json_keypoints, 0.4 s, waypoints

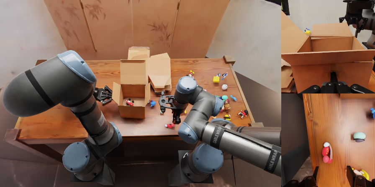R 235 -176 108, -1 0 -100, 100 -5 -1, 53. L 353 143 116, -2 -96 -27, -100 1 4, 0. Camera -159 7 983, 53 0 -85, 1 -100 0
{"right": {"points": [236.2, -175.9, 228.5, 199.0, -174.3, 108.7, 272.0, -177.8, 108.3]}, "left": {"points": [354.9, 258.6, 149.0, 342.9, 143.1, 116.8, 362.9, 143.0, 116.1]}}

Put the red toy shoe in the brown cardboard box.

{"right": {"points": [225.3, -168.4, 149.3, 188.4, -166.9, 29.4, 261.3, -170.3, 29.2]}, "left": {"points": [354.8, 258.5, 148.8, 342.7, 143.0, 116.7, 362.8, 142.9, 116.0]}}
